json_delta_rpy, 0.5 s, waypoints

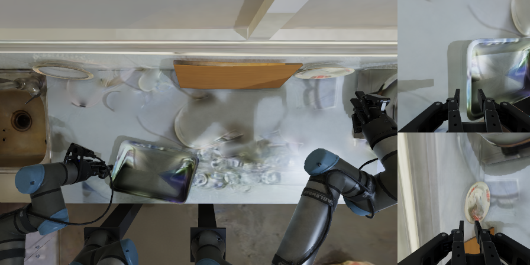R 648 -674 301, 68 0 -73, -73 0 -68, 24. L 390 170 100, -10 -32 -94, -28 -90 34, 37. Camera 612 -198 1007, -10 0 -100, 0 -100 0

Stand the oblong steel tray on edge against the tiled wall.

{"right": {"rotation": {"roll": 0.0, "pitch": 0.1, "yaw": 0.0}}, "left": {"position": {"x": -7.5, "y": -23.8, "z": -63.9}, "rotation": {"roll": -0.2, "pitch": 0.3, "yaw": -0.1}, "grip": 0.43}}
